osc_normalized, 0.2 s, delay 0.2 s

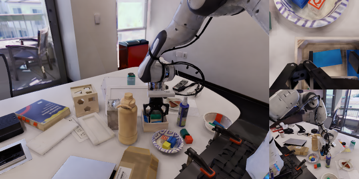R 506 -78 46, -32 25 -91, 62 79 0, 66. Camera 35 516 639, 65 -60 -47, -67 -75 2

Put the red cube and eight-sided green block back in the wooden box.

[-0.042, -0.003, 0.146, -0.028, -0.022, -0.114, -0.51]
